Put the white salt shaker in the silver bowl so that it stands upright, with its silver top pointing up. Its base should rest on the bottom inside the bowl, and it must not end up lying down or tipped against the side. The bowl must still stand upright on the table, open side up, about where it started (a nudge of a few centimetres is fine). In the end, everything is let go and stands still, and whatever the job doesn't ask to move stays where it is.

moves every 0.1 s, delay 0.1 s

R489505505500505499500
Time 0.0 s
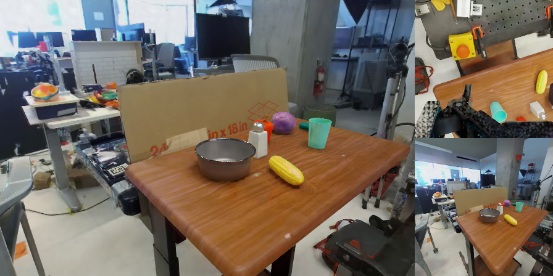C521 R608487346483598494410482461088e645403233

R478510511500510499500
R459518520499519497500
R444525528499525496500
R435530533498529496500
R431533536498531495500
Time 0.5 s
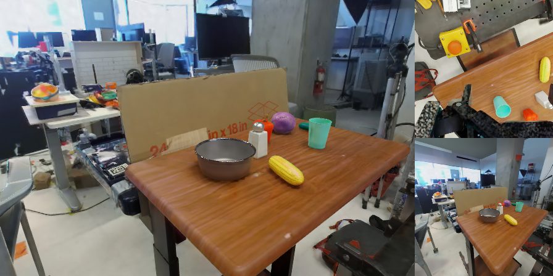C521 R598491350485599496404484477088e640400240

R431533539497533495500
R431532541497533496500
R430533542498533496500
R430534542498533496500
R430536541498534496500
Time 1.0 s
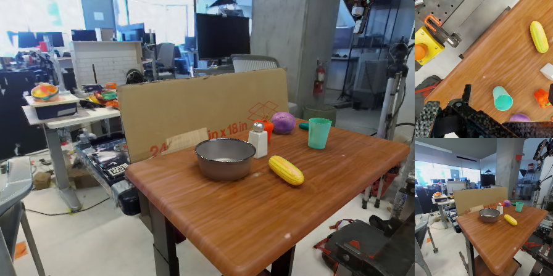C521 R577502360489599500401489512088e629396257

R431537541498533496500
R433540542498533496500
R434542543498533495500
R436546542498533495500
R436549541499533495500
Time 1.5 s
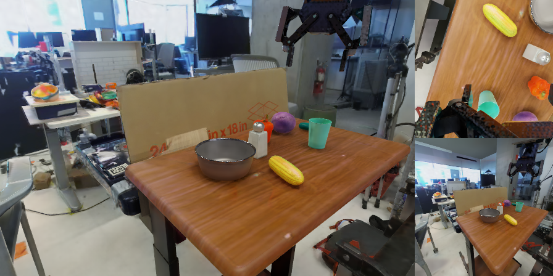C521 R551517373494600500416495554088e613400282

R442551538499531495500
R447551535499529496500
R459544530500520497500
R470537526501512498500
R482522521502506498500
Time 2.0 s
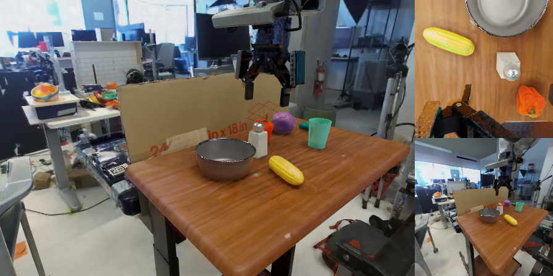C521 R533535381499600498438501578088e599411300

R490510516502503499500
R494501512502502499500
R496497509
R497497507
R498498505
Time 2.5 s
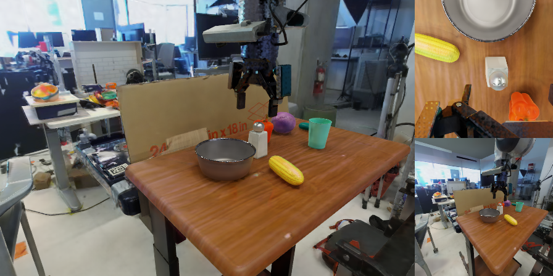C521 R530539385499600499440500580088e595415304

R499499504
R499500502
hold
hold
hold
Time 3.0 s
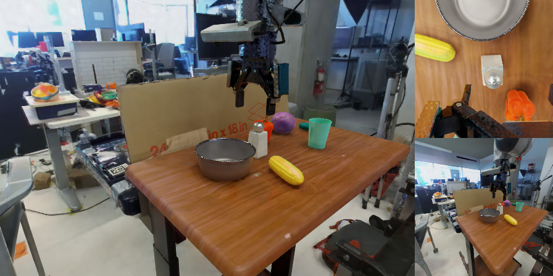C521 R529539386500600500441500581088e595416304

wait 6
R507505494
R512511488
R513521488
R512530488500499500500
R508531493
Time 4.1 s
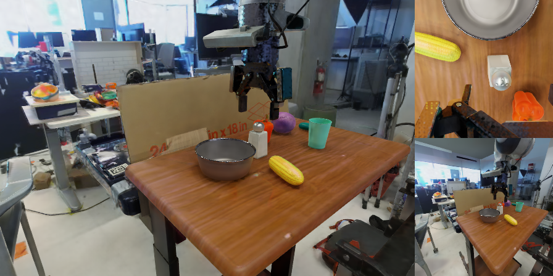C521 R532542384501600498441502581088e594416305

R504531496502498502500
R501525499502499502500
R500520500502499502500
R500513500502499502500
R500509501502499502500
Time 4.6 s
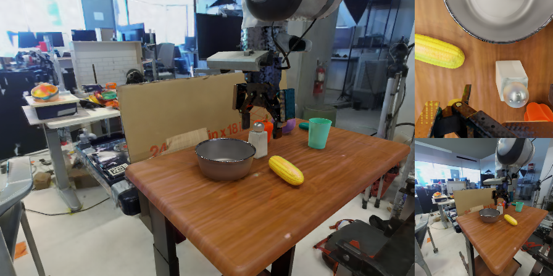C521 R533551382502600498441503581088e593419307

R499505501502499502500
R499503501502499502500
R499502501503499502460
R499502501503499502460
R499502501502499502460
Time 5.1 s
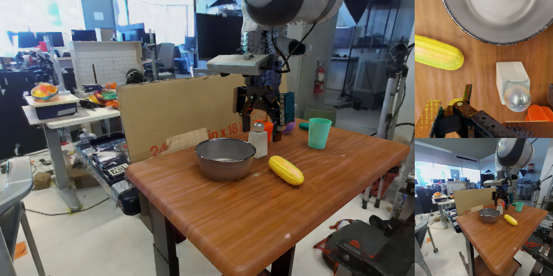C521 R533553382502600498441503581081e592419308

R501503500502499502460
R502502499501499501460
R502501499500499501460
R501499499500499501460
R500498500500499501465
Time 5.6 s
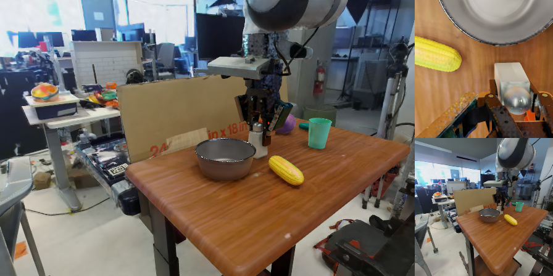C521 R533554383500600500441500580033e592419308

R501498499500499500470
R501498499500499500470
R501498499500500500470
R501498499
R501498499
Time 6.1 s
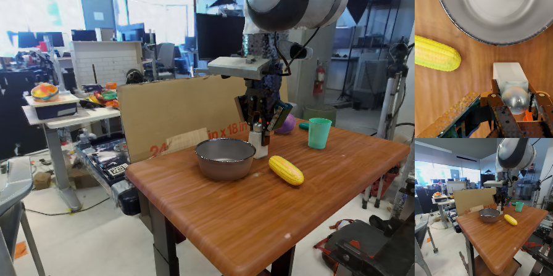C521 R533554383500600500440500580031e592419308

R501498499
R501498499
R500498499
hold
hold
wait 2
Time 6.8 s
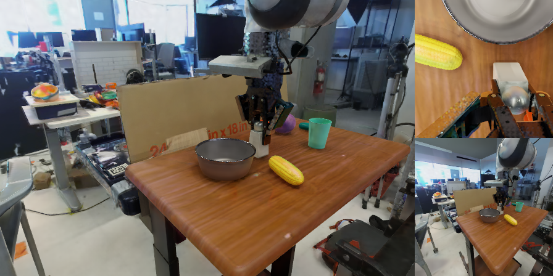C521 R533553383500600500440500580031e593418307

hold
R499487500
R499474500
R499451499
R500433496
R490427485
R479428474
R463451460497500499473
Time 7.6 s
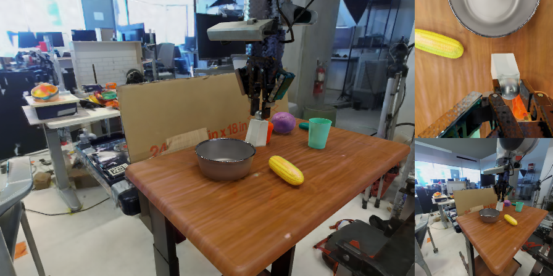C521 R532535383499600502440498580025e596412301

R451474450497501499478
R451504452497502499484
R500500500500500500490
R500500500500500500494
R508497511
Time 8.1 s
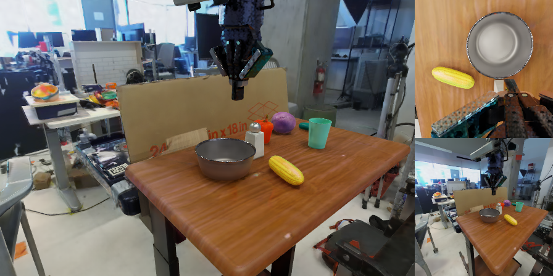C521 R519526369499600502438498578001e596408293

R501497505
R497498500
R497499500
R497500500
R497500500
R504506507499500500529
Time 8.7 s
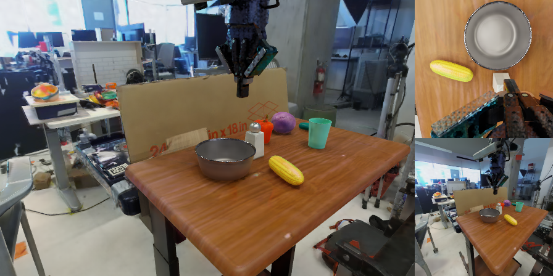C521 R520525371499600502439498579001e597408293

R512511515499501500529
R521521525498502499540
R527530533498503499540
R523534531498503499540
R516535526498502500540
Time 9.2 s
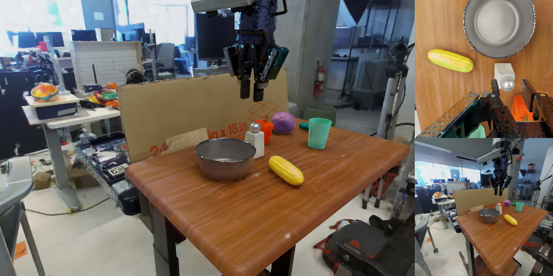C521 R527528376500600501440499580037e597409295

R506526517498501500540
R498516511499500501538
R495508508499500501528
R494504508500500501519
R494503507499500501509
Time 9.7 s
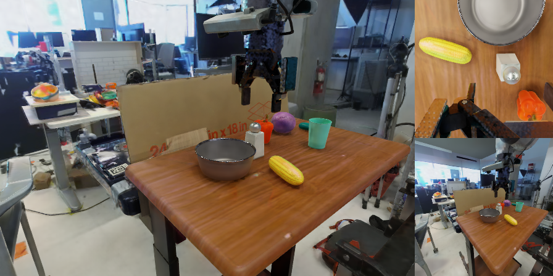C521 R531535380500600500441500580084e596411299

R494504507
R495504506
R497505505
R499504503
R501502502
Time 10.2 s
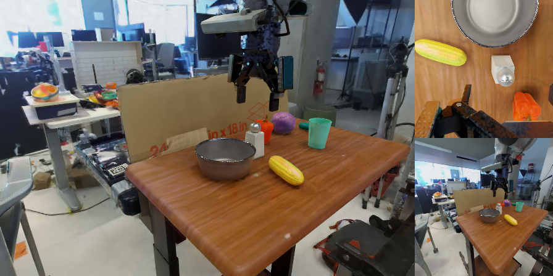C521 R529535381499600500441500580088e596412300

hold
R502498499
R502497498
R502498497
R502498497
R502498497
R502498498
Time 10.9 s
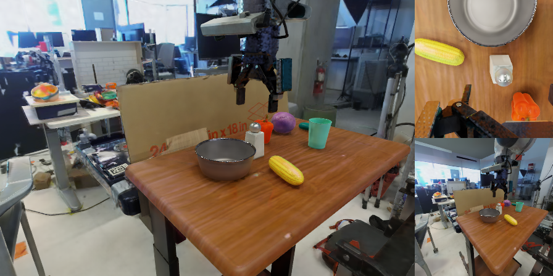C521 R529536382499600499441500580088e595413301

R501498498
R501497498
R501497499
R501509498
R501521498
R501533498
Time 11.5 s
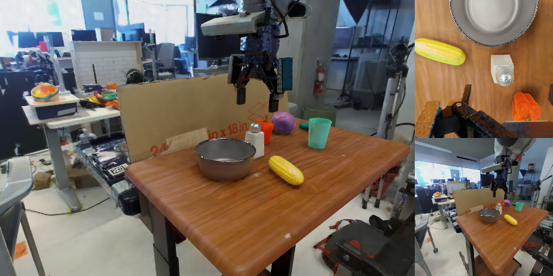C521 R530536382500600499441501580088e595413301

R500544499501499500500
R498545502
R498543503
R497535504
R497528504503499501500
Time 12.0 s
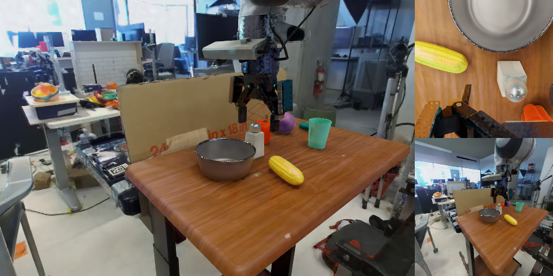C521 R531548380501600497440503580088e593417305

R497520504503500501500
R497515504503500501500
R497511504503500501500
R496509504503500501500
R496509504503500501460
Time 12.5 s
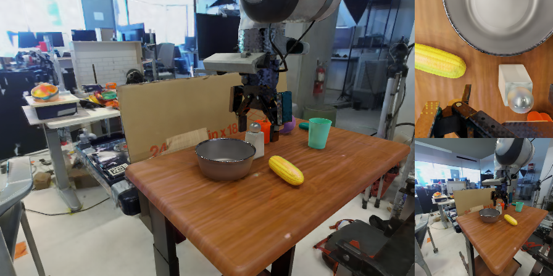C521 R531552380501600497440503580088e591419306

R496509504503500501460
R497508503502500501460
R499507501501500501460
R500503500501500500460
R501500500501500500460
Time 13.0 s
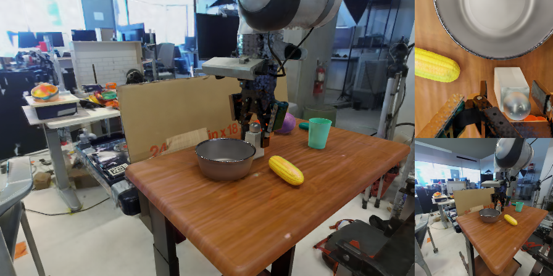C521 R530554381500600499440500580051e590420307

R501498499500500500460
R501498499500500500465
R501498499500500500470
R501498499500500500470
R501498499500500500470
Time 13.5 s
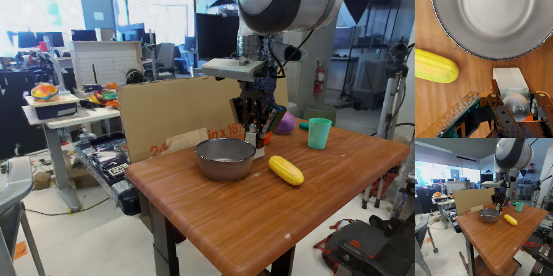C521 R530555381499600500440500580031e590420307

R501498499
R501498499
R501498499
R501498499
R501498499
R501498499
R501498499
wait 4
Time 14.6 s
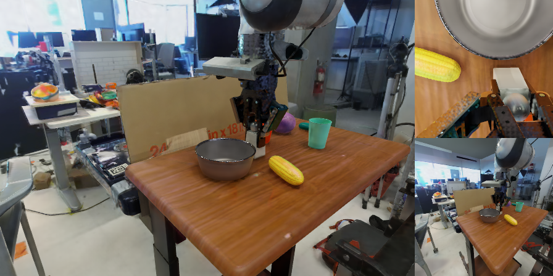C521 R530554381499600500440500580031e590419307

hold
R500488501
R500475501
R500452500
R501434498
R493427487
R483427477
R467449461
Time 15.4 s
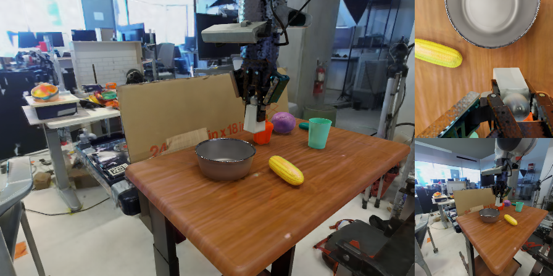C521 R529537381498600501440498580031e594413300

R455472450
R454503450498501498490
R459525455498501498490
R475536471498501497490
R484540488
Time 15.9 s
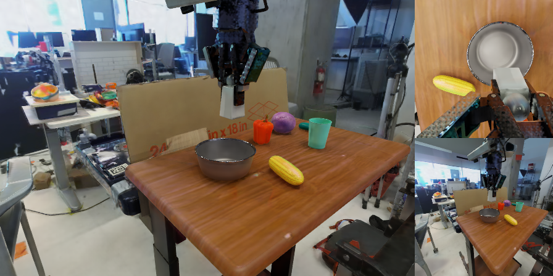C521 R514528364499600500439499579031e594409293

R491531500
R493521505
R494511506
R494505506
R494503506
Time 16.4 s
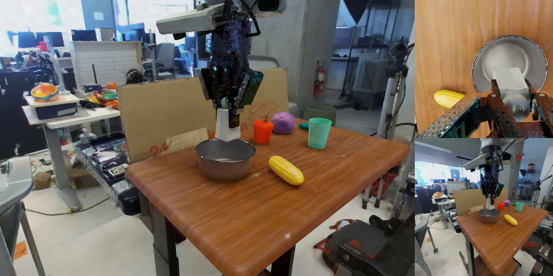C521 R513536361500600499439501579031e591412294

R494504506
R494504506
R494504505
R495503504
R496502502
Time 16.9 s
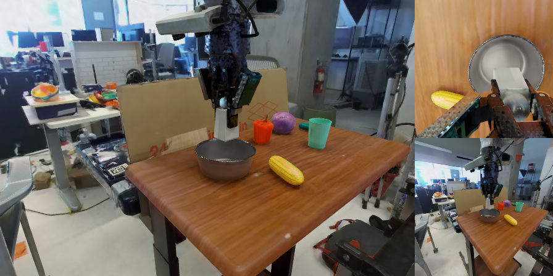C521 R512536363500600500440500580031e590412295

R498501500
hold
hold
R501499499
R502499499
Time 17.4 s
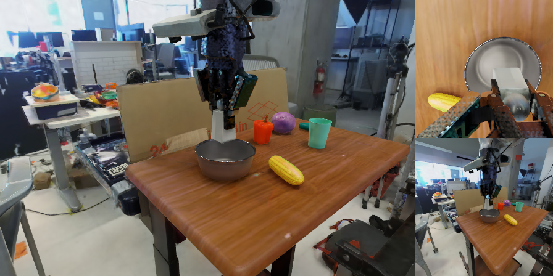C521 R511537363500600500440500580031e589413296

R502499499
R502499499
R501499499
R501499499
R501499499
R502511499
R502523499
R502532499
R502539500
R501537500
R500533500
R499525500
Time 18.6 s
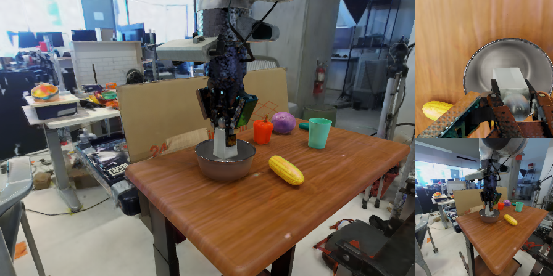C521 R512547363501600499440501580031e586416298

R499519500
R499511501
R499507501
R499504501
R499503501
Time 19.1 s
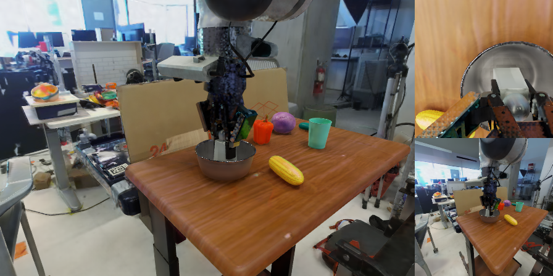C521 R511552363501600499440501580031e584419300

R499503501
R499503501
R500503500
R500503500
R501502499
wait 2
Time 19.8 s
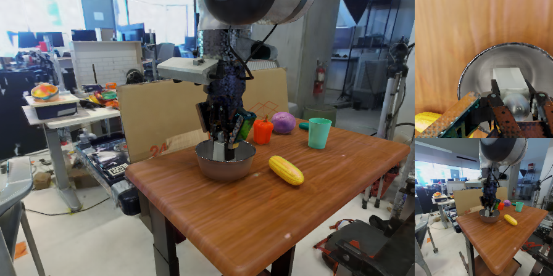C521 R511553363500600500440500580031e584419300

hold
hold
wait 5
R501499500500500500525
R501499500500500500525
R501499500500500500525
